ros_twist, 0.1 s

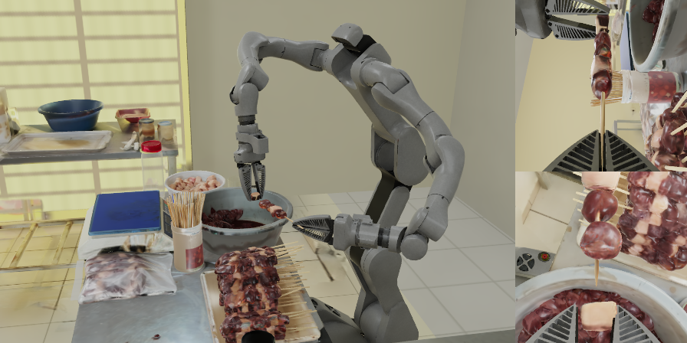R 431 159 227, -3 20 -98, 98 18 1, 33. L 384 404 225, 77 -64 -1, -1 1 -100, 2. Camera 968 1692 905, -32 -88 -34, -94 34 0

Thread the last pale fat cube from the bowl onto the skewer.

right_twist: {linear: {x: 0.001, y: 0.014, z: 0.001}, angular: {x: 0.00, y: 0.00, z: 0.00}}
right_gripper: {position: 0.031}
left_twist: {linear: {x: 0.000, y: 0.000, z: 0.000}, angular: {x: 0.00, y: 0.00, z: 0.00}}
left_gripper: {position: 0.000}
